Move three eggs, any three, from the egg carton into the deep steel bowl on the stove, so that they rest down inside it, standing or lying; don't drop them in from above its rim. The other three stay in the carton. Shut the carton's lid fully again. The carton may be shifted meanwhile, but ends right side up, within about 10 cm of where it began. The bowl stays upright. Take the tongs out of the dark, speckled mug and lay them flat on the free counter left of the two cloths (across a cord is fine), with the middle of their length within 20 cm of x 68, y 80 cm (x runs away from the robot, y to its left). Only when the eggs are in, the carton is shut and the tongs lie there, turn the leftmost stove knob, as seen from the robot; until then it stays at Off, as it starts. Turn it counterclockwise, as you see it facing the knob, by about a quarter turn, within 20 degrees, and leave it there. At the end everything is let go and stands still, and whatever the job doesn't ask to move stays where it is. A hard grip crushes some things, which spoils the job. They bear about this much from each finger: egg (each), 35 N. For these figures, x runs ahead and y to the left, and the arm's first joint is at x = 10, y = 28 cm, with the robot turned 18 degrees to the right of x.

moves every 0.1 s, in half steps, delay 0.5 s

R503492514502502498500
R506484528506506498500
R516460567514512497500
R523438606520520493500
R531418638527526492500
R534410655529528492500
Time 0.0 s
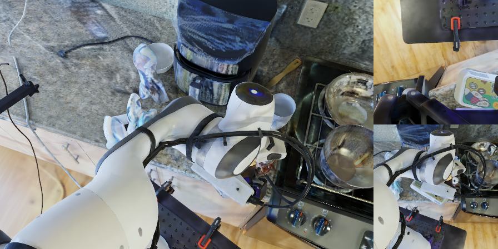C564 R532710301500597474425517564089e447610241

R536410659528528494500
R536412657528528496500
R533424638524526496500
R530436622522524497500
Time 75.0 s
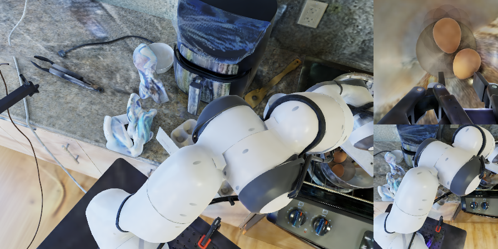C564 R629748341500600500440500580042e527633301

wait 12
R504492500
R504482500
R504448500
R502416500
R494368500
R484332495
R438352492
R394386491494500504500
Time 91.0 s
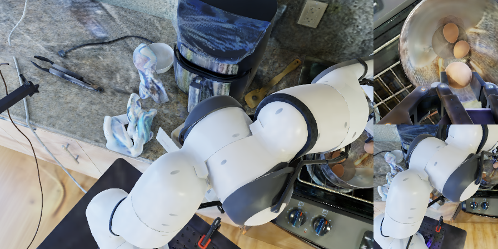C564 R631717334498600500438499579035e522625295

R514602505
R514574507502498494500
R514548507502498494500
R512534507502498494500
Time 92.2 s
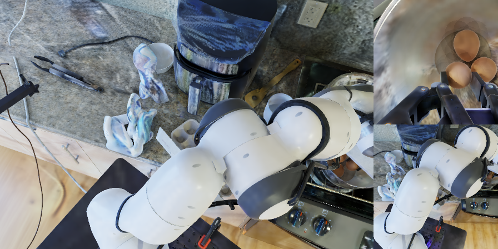C564 R631746333498600499439500579035e528633298

R506510502
R504506502
hold
hold
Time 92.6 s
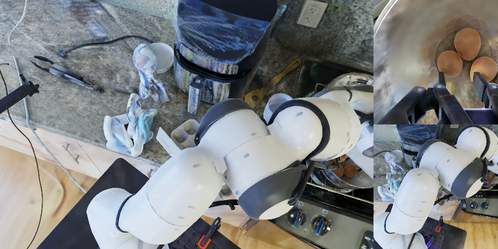C564 R632746333499600499439500579042e528633299

R502496500
hold
hold
hold
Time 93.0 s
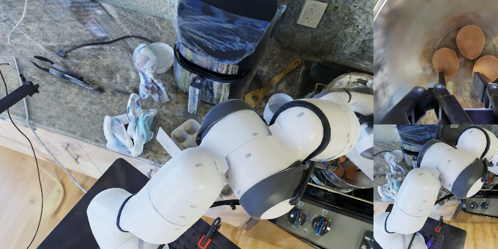C564 R633748333499600500438500579042e529634299

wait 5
R498490500
R498482500
R496450500
R494422498
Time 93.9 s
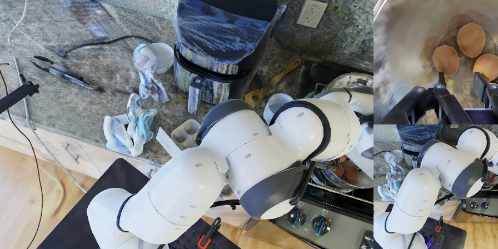C564 R633748333500600500438500579042e529634299

R488376497
R484340493
R443356488496500504500
R403384484492500503500
R351438478488502505500
R311476478486502507500
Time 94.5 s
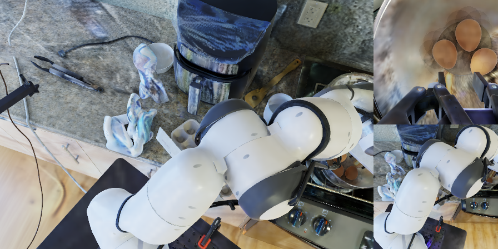C564 R634740335500600501438499578042e527631297

R285498476486504507500
R277502473488504505500
R277500471488504503500
R278498469490504501500
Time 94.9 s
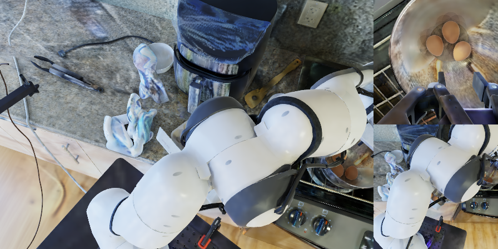C564 R627720336499600503437497577042e518622293

R280498469490504499500
R284498470492504499500
R288498470492504497500
R291500470492504497500
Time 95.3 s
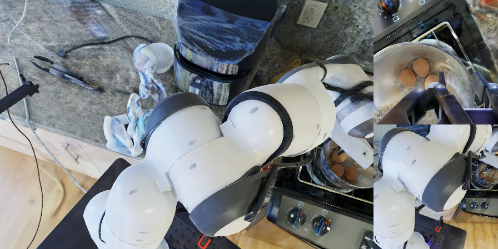C564 R598720336492600498437497577042e503611287

R293500470492504497500
R295500471492504497500
R302506469492504497500
R304510469492504497500
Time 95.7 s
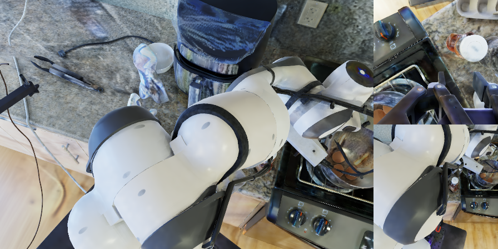C564 R568719336487599495437496578042e487604276

R327524473494506498500
R349536474496506498500
R391536477498506498500
R427534483500506498500
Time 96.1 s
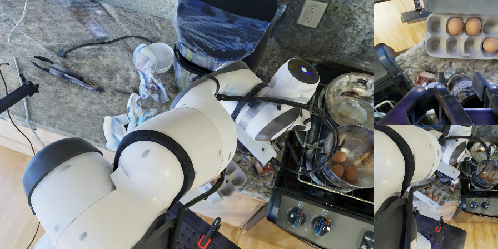C564 R539720335486599491436498577042e472602265

R461524489502508496500
R480514495502508496500
R490508497502506496500
R492506499500506496500
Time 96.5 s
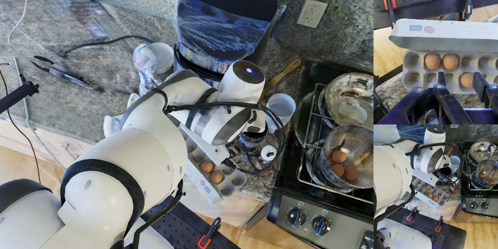C564 R515723333485598488436500577042e462603255

R492504499500506498500
R492506499500506498500
R492504499
R494502498
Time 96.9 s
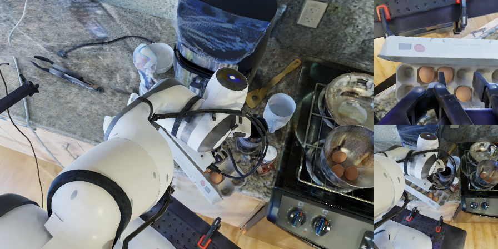C564 R512726331485598488436499577042e460604252

hold
hold
hold
hold
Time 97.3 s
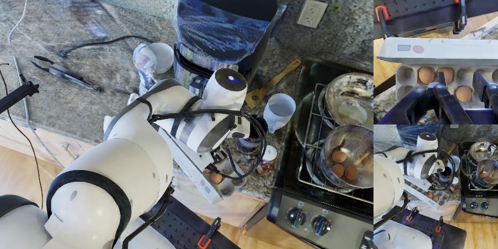C564 R511726332485598489438500578042e460604252

hold
hold
hold
hold
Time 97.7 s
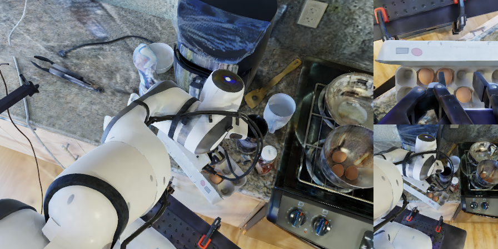C564 R510726331486598489438500579042e459604251

hold
R496504496
R492508493
R479516483
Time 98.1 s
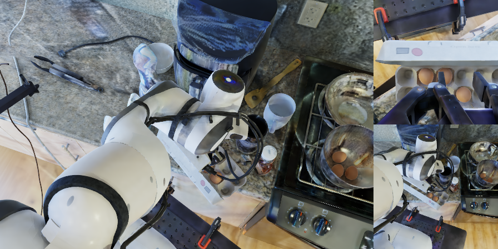C564 R510726331486598489439500579042e459604251

R470524474
R458530465
R452532463
R462532471
R473532482
R484526493
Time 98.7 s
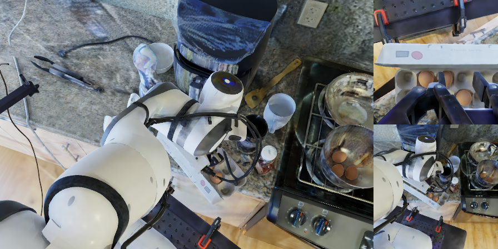C564 R508728329485598488438500578042e459605250

R492522497
R503508508502502496500
R515498517504502496500
R526494526507502492500
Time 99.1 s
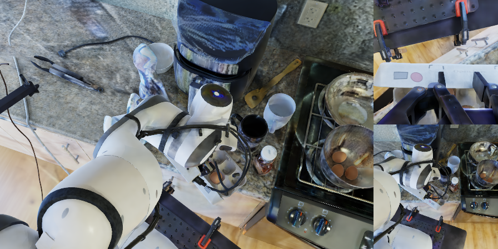C564 R503733325485598488438500578042e458606247

R536492532507502490500
R546492537509502487500
R552494537509502485500
R556500538507502484500
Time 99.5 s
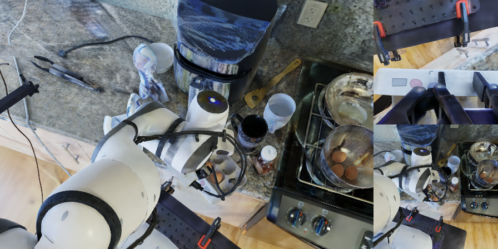C564 R503735325486598489438500578042e457606246

R558506534505500484500
R554512532503500486500
R550518527501500488500
R539520519497500492500
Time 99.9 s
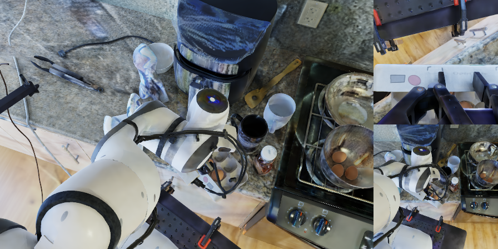C564 R507733330491599496438497579042e457606246

R531520510494500494500
R522518503492500495500
R514518497492500497500
R510516495492498497500
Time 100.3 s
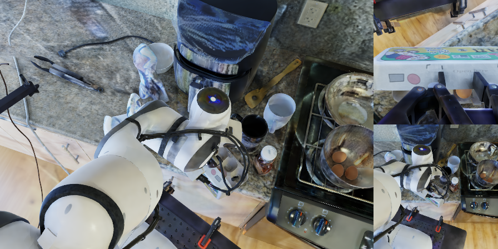C564 R513732335497600502439496579042e458605249

R511516493492498497500
R511516493492498497500
R511516493492500499500
R511516493494500500500
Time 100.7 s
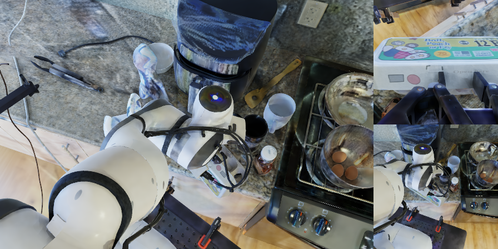C564 R516733337499600503439497579042e460604251

R511516493494500500500
R509514493494500500500
R509510493494500500500
R505502490492500499500
R503492488492500499500
R484492473488500503500
R465492458486500507500
R455498451484500507500
R451504451486500507500
R462520463490500503500
R474536474494500502500
R483542481
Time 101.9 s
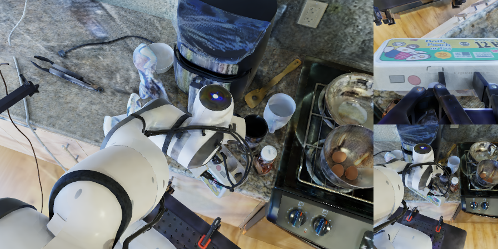C564 R514733335497600500439498579042e459605251

R487550485
R502542496
R514538505
R529540516
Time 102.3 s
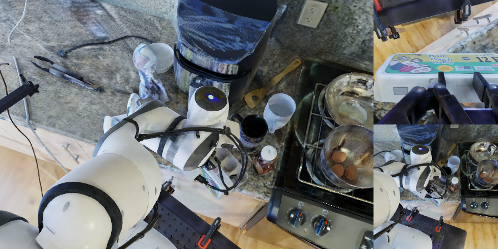C564 R510734331495600496438500579042e457606248

R540542527494500502500
R550548533494498502500
R554554536494496500500
R554564534494496502500
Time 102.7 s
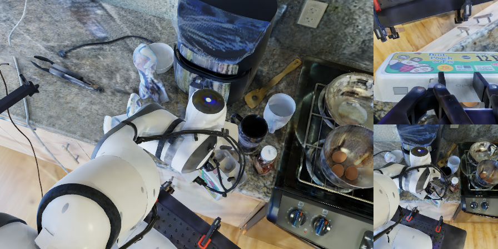C564 R510734331497600498439500579042e458605249

R550570529492496501500
R533564516492494503500
R527564510492494501500
R533552512494494500500
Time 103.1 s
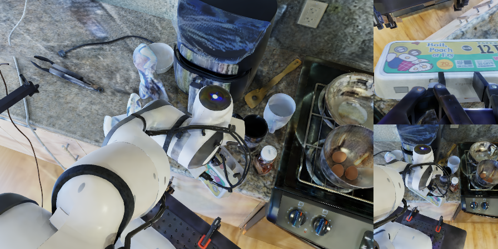C564 R517735337499600501440499580042e462603256

R539540517496494498500
R535530514498496498500
R531528512
R528528508
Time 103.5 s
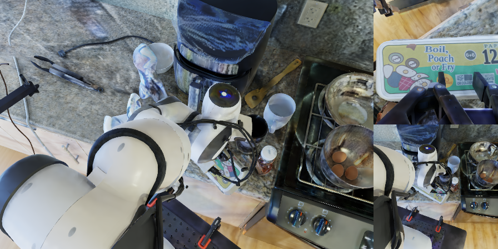C564 R521743341499600500440499580042e470602266

R526526506496494498500
R524522506496494498500
R524522504
R524524504
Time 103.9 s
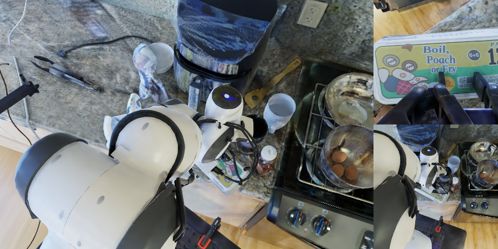C564 R524748343499600500440500580042e475602273

R522520503
R520522501
R518524501
R516522499
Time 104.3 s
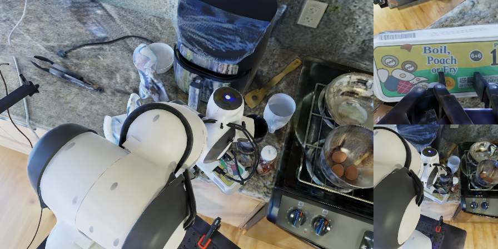C564 R525750344500600500439500579042e478602276

R516522499
R516522499
R516522499
R516522499
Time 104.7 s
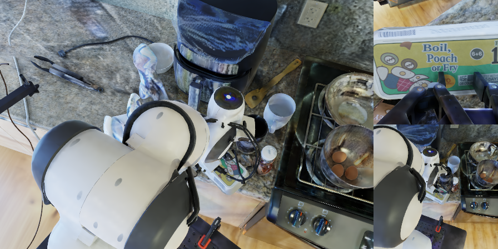C564 R526750344500600500439500579042e478602276

R516522499
R516522499
R516522499
R516510499
R516498499
R521470491496494500500
R523442483498490500500
R546434443500472498512
R564432404504454494512
R579440367509440493509
R580448345509432491500
R576458343511432491500
R574464351513434489500
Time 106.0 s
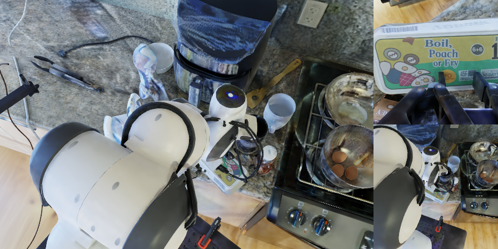C564 R528746344501600501436500577044e476602273

R579480367515446489500
R584492379517454487500
R597512396521468485500
R608528407523478485500
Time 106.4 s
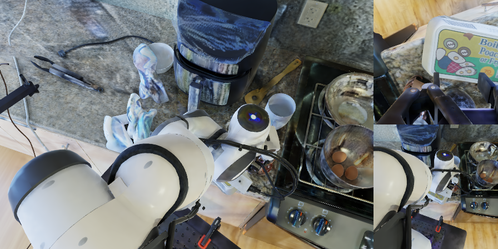C564 R542739326503600507417499556054e471602260

R614542417525486488500
R623548424525492488500
R633552423523494487500
R642550419521494485500
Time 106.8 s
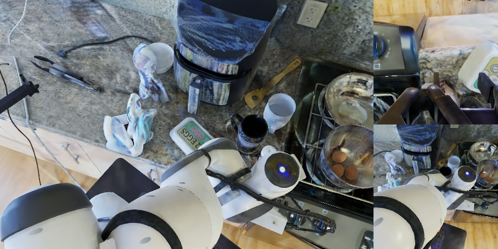C564 R555737307506598518407499537054e470604250

R627550434513494485500e624526504
R616548449511494485500e614538477
R590542468507494486500e592536472
R567536484505494488500e572534471
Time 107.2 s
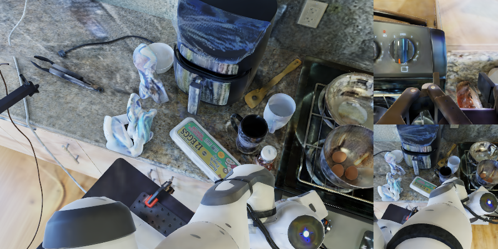C564 R568743297509593536406496534054e480605246

R546522497505496492500
R534504504505496492500
R530492500503496492500
R530488496501496490500
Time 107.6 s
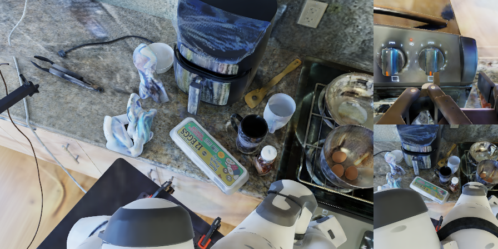C564 R580750289512590541406497533054e494608245

R530486494501498490500
R528486494501498492500
R524488496500498494500
R516492497
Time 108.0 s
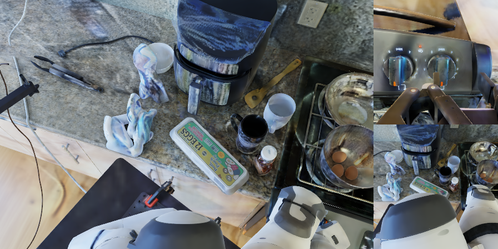C564 R582754290512589543405497532054e501611243

R508496499
hold
hold
R496502502
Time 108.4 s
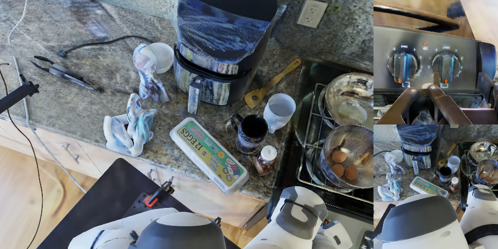C564 R585753289514589543405500532054e501611243

hold
hold
hold
hold
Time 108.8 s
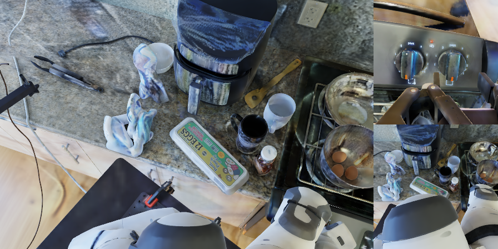C564 R586753289515589543405501531054e501611243

R500506502
R502510504
R505522510
R511530515
R515526513
R515526515
R515522511
R515520509
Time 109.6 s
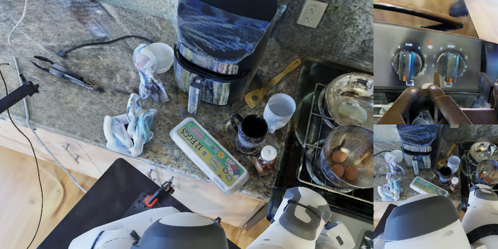C564 R585754289514589543405499531054e503612243

R516516507
R516514507
R516514507
R516512507
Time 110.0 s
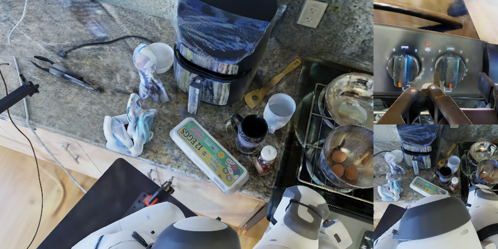C564 R586758292513589544405499531054e507614242

R514510505
R514508503
R514504501
R512500501
